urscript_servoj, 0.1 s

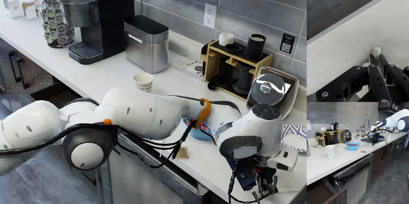R joints -41 59 -10 -56 11 125 -5, 575 -602 15, 13 -13 -98, 72 70 0, 10. Camera -214 -676 884, 69 42 -59, 52 -85 0
servoj([-0.7135, 1.0246, -0.1748, -0.9723, 0.1890, 2.1853, -0.0950])
rq_move(225)

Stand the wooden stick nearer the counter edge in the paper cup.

servoj([-0.7118, 0.8969, -0.1843, -1.0017, 0.1851, 2.0627, -0.0826])
rq_move(255)
